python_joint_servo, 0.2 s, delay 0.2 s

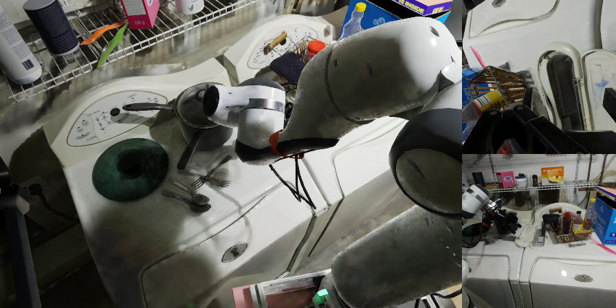R joints 14 -6 15 -143 -53 115 54, 439 52 125, 23 -70 -67, -4 69 -73, 72. Camera -106 316 805, 58 -9 -81, -17 -99 -2
arm.servo_j([0.243, -0.112, 0.254, -2.489, -0.922, 2.005, 0.947])
arm.gripper.move(0.072)

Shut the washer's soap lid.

arm.servo_j([0.251, 0.073, 0.255, -2.413, -0.938, 2.168, 0.804])
arm.gripper.move(0.056)
